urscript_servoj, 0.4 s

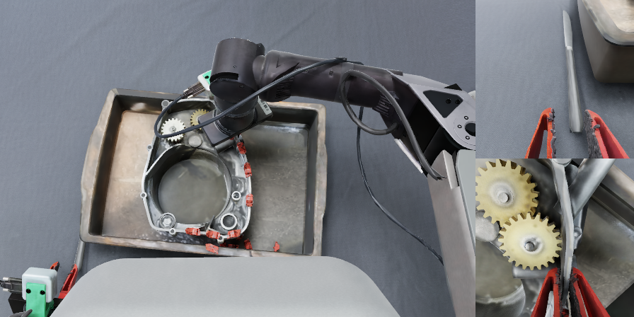R joints 28 172 -95 -16 -88 51, 465 -28 97, 4 -2 -100, 47 -88 3, 5. L joints 35 120 -38 139 78 -92, 253 255 39, 85 -12 -50, -14 -99 -1, 26. Camera 147 7 885, 33 -5 -94, -3 -100 4
servoj([0.4922, 3.0044, -1.6580, -0.2819, -1.5396, 0.8880]) # right
rq_move(242) # right
servoj([0.6120, 2.0881, -0.6593, 2.4214, 1.3537, -1.6067]) # left
rq_move(188) # left

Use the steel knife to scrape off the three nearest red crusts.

rq_move(255) # right
servoj([0.6215, 2.0941, -0.6720, 2.4284, 1.3356, -1.6165]) # left
